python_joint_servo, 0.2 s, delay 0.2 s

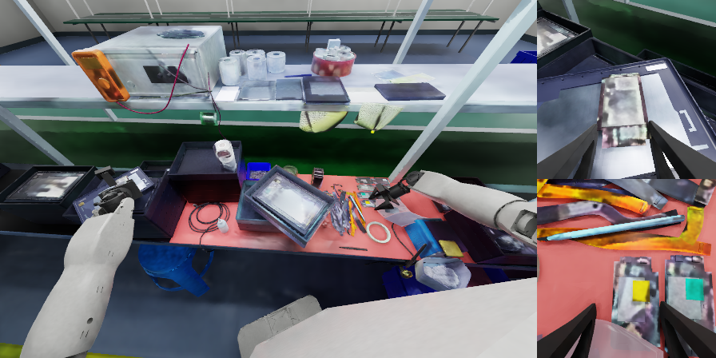R joints -3 -70 31 60 -24 20 65, 404 -624 14, 14 56 -82, 95 -32 -6, 63. L joints 21 41 -20 -90 61 34 -41, 736 435 251, 81 31 -50, 32 -95 -7, 51. Torso joints -263. Base. Head -18 50. Camera 170 39 788, 59 -21 -78, -36 -93 -1
right.servo_j([-0.047, -1.213, 0.544, 1.044, -0.415, 0.345, 1.142])
right.gripper.move(0.063)
left.servo_j([0.359, 0.720, -0.350, -1.579, 1.056, 0.587, -0.710])
left.gripper.move(0.051)
torso.move(-0.263)
base.move(0.000, 0.000, 0.000)
head.move(-0.314, 0.865)

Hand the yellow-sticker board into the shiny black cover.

right.servo_j([-0.047, -1.212, 0.544, 1.043, -0.415, 0.345, 1.137])
right.gripper.move(0.057)
left.gripper.move(0.040)
